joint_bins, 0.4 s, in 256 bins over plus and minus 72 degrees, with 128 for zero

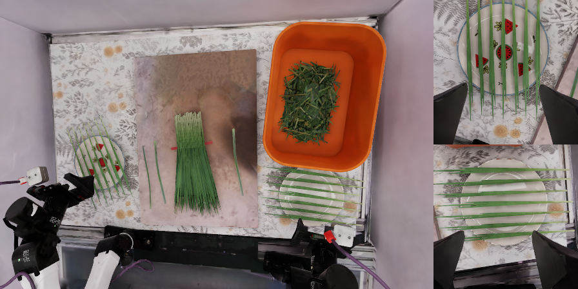R joints -5 46 47 -47 -1 0, 223 -319 171, 69 -4 -73, -6 -100 0, 87. L joints 23 59 52 -42 -1 -1, 244 415 161, 59 28 -76, 43 -90 0, 88. Camera 477 -119 872, -10 14 -99, 9 -98 -15

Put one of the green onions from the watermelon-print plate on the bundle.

128 128 128 128 127 127 254 128 128 128 128 127 128 255
